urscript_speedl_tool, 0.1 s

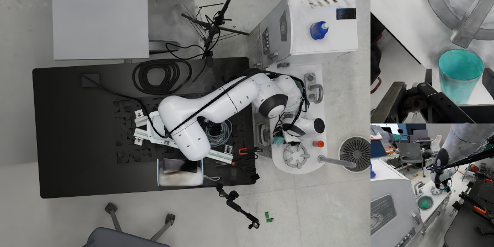R 590 2005 -85, -24 95 -21, 84 10 -53, 65. Camera 2029, 5 100 0, 100 -5 0

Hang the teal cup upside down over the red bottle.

speedl(in_tool([-0.020, 0.002, -0.005, 0.10, 1.04, 0.03]), a=5)
rq_move(69)
